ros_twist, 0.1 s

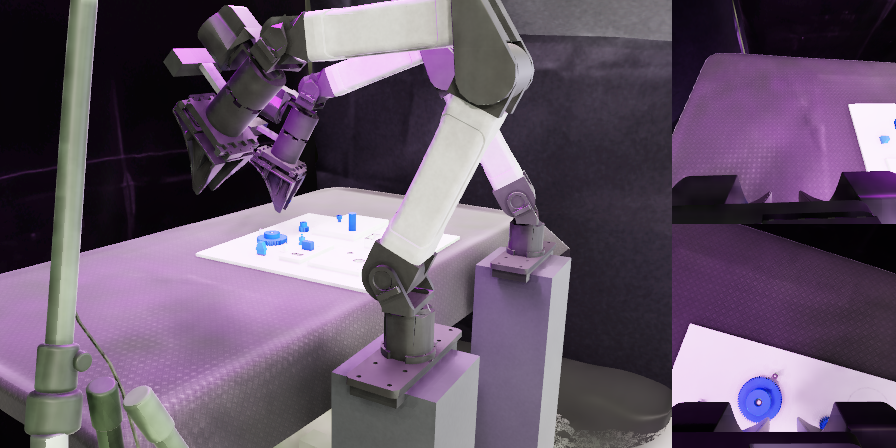R 463 -116 76, 45 14 -88, 27 -96 -1, 28. L 311 266 199, 75 -1 -67, 0 -100 1, 28. Camera -328 951 382, 51 -82 -25, -85 -53 0

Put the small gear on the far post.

right_twist: {linear: {x: -0.014, y: -0.054, z: -0.013}, angular: {x: 0.01, y: 0.02, z: -0.12}}
right_gripper: {position: 0.030}
left_twist: {linear: {x: 0.000, y: 0.000, z: 0.000}, angular: {x: 0.00, y: 0.00, z: 0.00}}
left_gripper: {position: 0.027}
